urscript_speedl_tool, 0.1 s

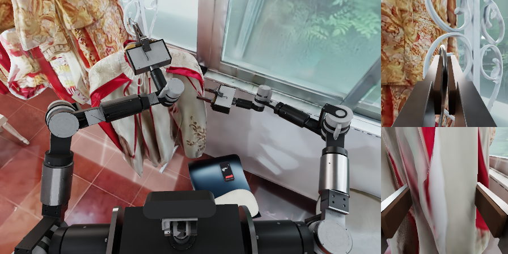R 58 876 793, -95 0 32, 32 0 95, 54. L -197 504 774, -41 -40 82, 89 0 45, 4. Camera 1558, 0 83 56, 100 -1 0

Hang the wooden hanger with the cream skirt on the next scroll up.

speedl(in_tool([0.005, -0.005, -0.006, 0.00, 0.00, 0.00]), a=5) # right
rq_move(88) # right
speedl(in_tool([0.007, 0.004, -0.004, 0.00, 0.00, 0.00]), a=5) # left
rq_move(255) # left
